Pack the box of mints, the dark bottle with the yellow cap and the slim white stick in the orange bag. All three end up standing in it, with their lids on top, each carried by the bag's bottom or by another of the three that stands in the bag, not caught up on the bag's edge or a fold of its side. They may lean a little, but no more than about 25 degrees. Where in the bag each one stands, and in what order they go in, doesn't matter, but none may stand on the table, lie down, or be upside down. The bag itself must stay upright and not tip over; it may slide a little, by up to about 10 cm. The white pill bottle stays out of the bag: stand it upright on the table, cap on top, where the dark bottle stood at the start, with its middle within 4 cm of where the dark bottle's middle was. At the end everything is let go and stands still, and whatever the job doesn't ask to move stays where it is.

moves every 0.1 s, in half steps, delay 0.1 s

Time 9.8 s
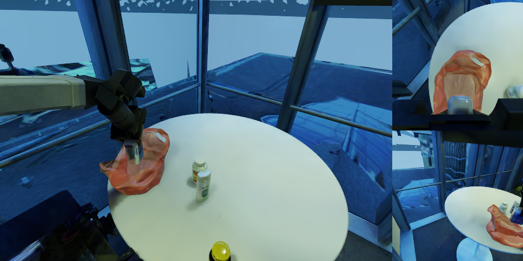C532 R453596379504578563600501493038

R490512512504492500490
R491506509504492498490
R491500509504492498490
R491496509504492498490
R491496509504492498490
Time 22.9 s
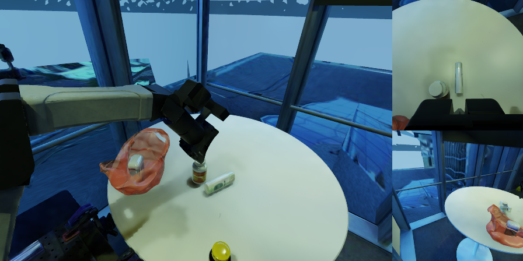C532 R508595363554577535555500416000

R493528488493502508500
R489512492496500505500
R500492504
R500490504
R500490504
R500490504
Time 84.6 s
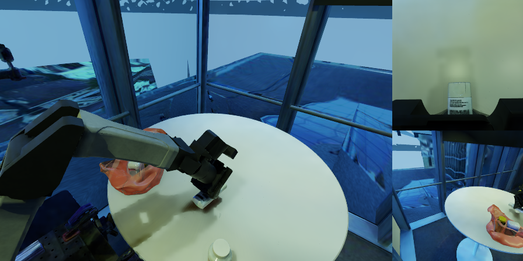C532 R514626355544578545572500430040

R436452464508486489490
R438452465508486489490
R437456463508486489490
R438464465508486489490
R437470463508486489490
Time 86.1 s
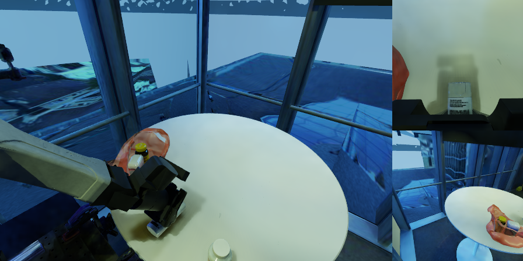C532 R485631338539577551580500440040

R498514496
R498514496
R497514495
R498512496
R501506497
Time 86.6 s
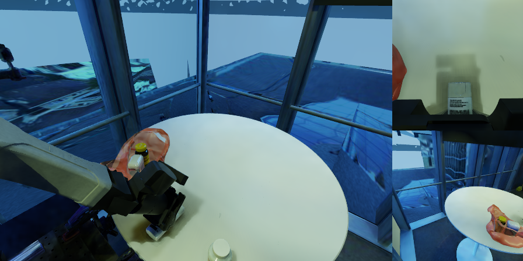C532 R484634338539577551580500440040

hold
R504496500
R504496500
R504496500
R502496499
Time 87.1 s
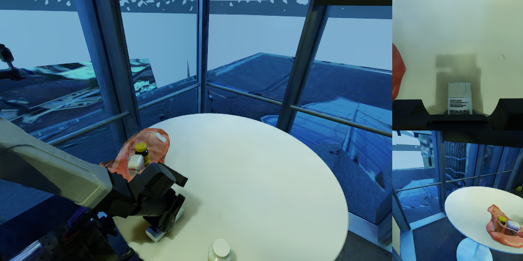C532 R484635337538577551580500440040

hold
hold
hold
R503496501
R503496501
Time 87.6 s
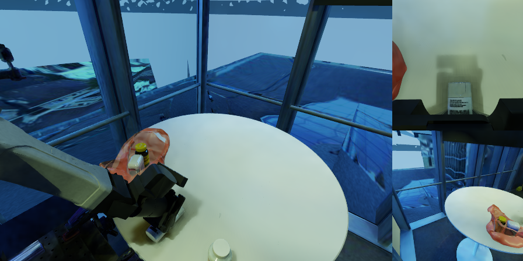C532 R484635337537577552581500441040

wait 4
R503496501500502500531
R503496501500502500531
R503496501500500500530
R503496501500500500509
R503496501
R503496501
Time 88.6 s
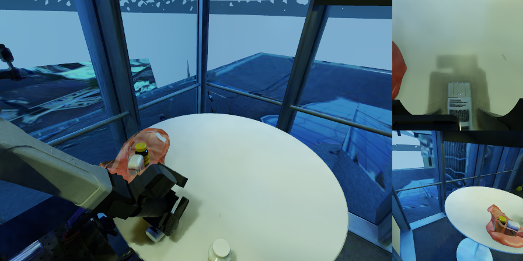C532 R484635337537577552581500441070

R503496501
R504496503
R516478512
R526458523498500496500
R528452528486500503500
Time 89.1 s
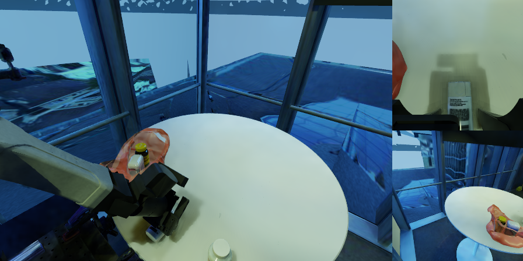C532 R484634337536578551581501441070

R522458524473500512500
R518476522465502519500
R518496520461502521500
R515512515458504523500
R515516515458504523500
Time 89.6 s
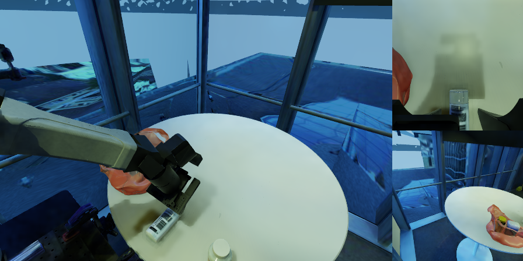C532 R487624341521592533581502442070

R517518516458502523500
R517522516459502522500
R518528517458502520500
R513534516458502523500
R508544514458502523500
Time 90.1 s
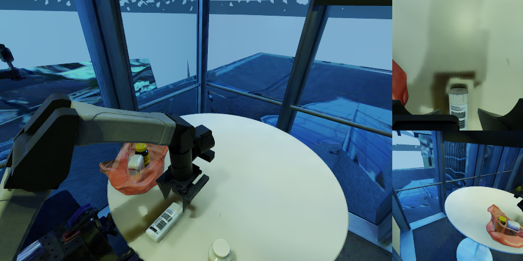C532 R489624343503600508581502441070

R505552509463500520500
R503548505473500512500
R501542502482500505500
R498536501489500501500
R494534501491500500500
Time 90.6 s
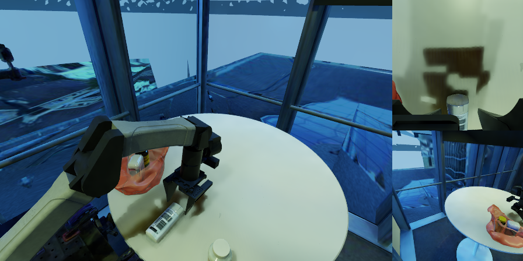C532 R490630345491599490581502441070

R491538500492500502500
R490544498490500503500
R486546496489498506500
R484544495489498506500
R484542495489498506500
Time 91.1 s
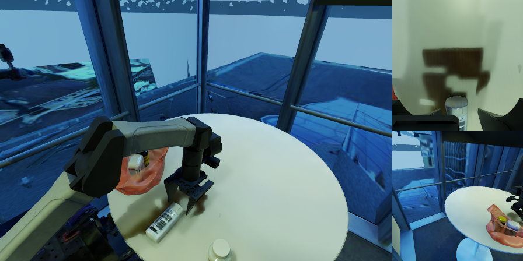C532 R491631345492599491580501440070

R483538493489498506500
R483536493489500506500
R484536495489500506500
R486530496491500505500
R492520498495500503500
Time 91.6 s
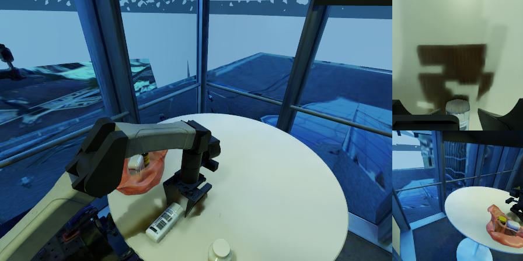C532 R490634345491599488581500441070

R496506497
R502500499
hold
hold
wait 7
R501496502500500500460
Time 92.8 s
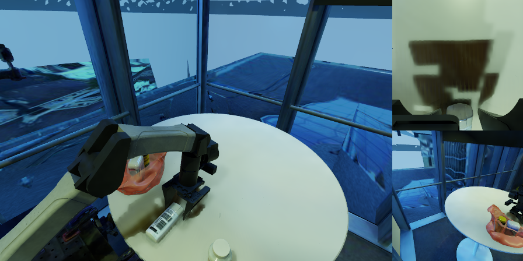C532 R489636344490598486581500441070

R501496502500500500460
R501498502500500500460
R504498503502500499461
R504498503502500499461
R501498502500500500461
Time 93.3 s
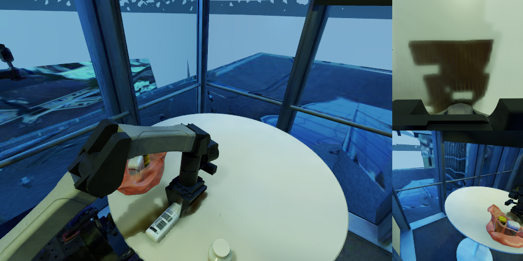C532 R489636344490598486580500440040

R506470508504498495490
R514442513510498490490
R516424514511498487490
R516410514515496485490
R512404514520490482490
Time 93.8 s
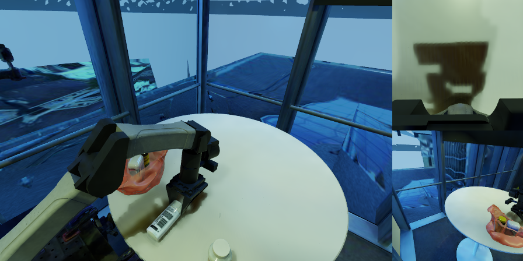C532 R490633345491599487580499440040

R504400512526484481490
R494398506533476480490
R484402500537470480490
R483406498538466482490
R484406500538464482490
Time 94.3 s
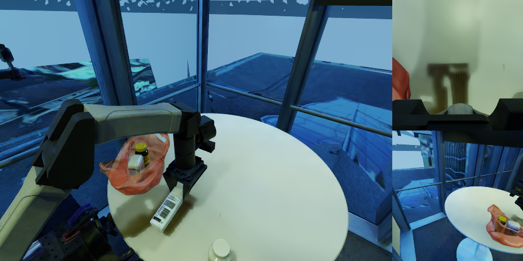C532 R491618347505600503586498449040

R484410508541464483490
R482412509541464483490
R481414510540464486490
R477414512543462486490
R475416518544462488490
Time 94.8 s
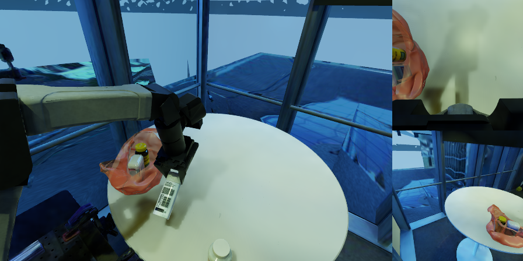C532 R489602350514594532595497468040

R473416521544462488490
R468418529546462489490
R465422532547460491490
R461424537546460493490
R460426540547460495490
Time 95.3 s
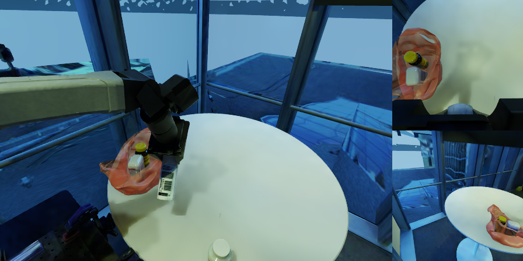C532 R485589355510580559599497487040

R456430544548462497490
R452432546549462499490
R447436549550462500490
R442440553549460503490
R440460557548460509490
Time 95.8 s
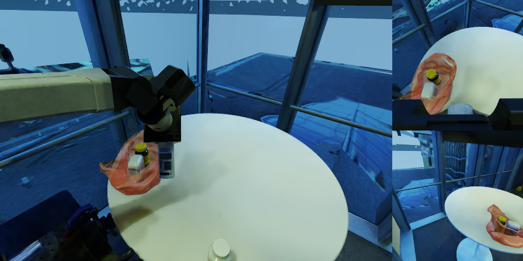C532 R480580366496560580600497507040

R440476562546460514490
R437486561543460518490
R434490560541460521490
R430498560539460527490
R428506556537460530490
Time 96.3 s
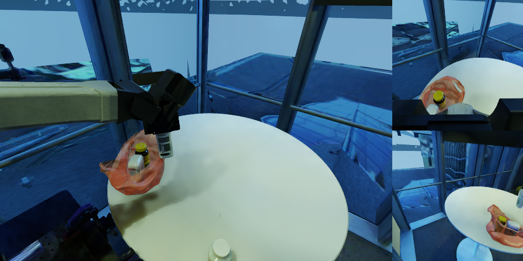C532 R475575380477533592596492527040

R429512549523468531490
R431514541512476530490
R445512525502484524490
R456516519497490520490
R466520518496494514490
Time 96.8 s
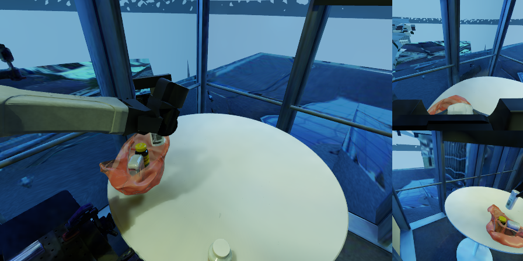C532 R468575389463518591592495538040

R470524520497496511490
R476524515496498509490
R487530505495500507490
R494532501494500506490
R497536499496500505490
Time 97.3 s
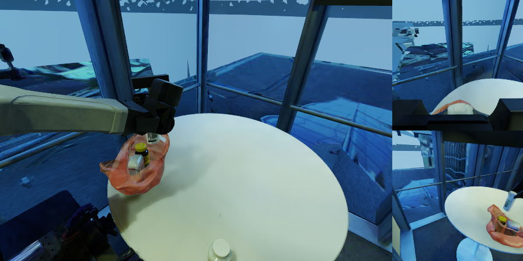C532 R464576392461517590592498540040

R497536499
R495536498
R495534498
R495528498
R495522498
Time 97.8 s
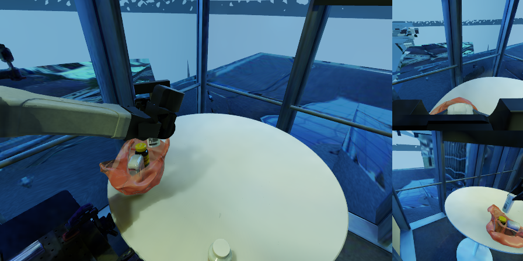C532 R464580393461517590592499540040

R495518498
R495516498
R495514498
R496508500
R497504499
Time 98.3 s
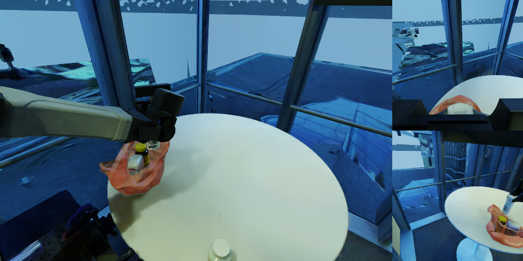C532 R464582392460518590592500540040

hold
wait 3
R498516501
R496534502
R494552501
R494562501
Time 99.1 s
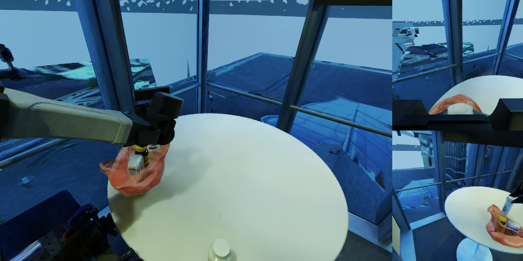C532 R464586393460517590591498541040

R498574501496502505490
R500576500
R500558500
R499550498
R500540500
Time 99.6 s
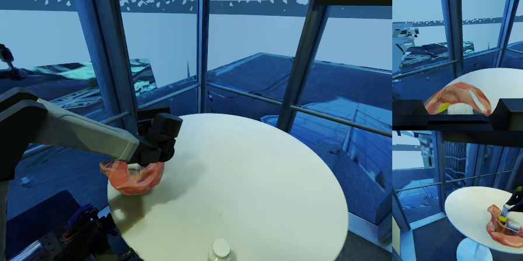C532 R463600393461518590592501540040

R500538500
R498538501
R500532500
R500522500
R500518500
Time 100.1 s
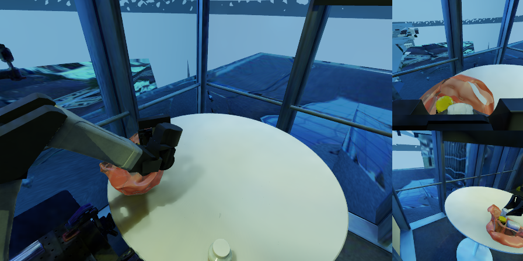C532 R463607393461518590592501540040

R500518500
R500520500
R500522500
R500514500
R500508500
